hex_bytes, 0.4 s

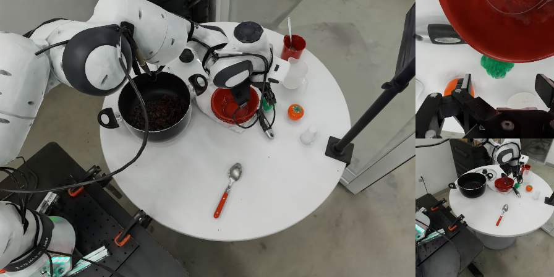R 195 864 601, 29 95 11, -34 -1 94, 78. Camera 956, 0 89 45, 100 0 0

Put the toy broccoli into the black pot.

8037FF8088008008001D1
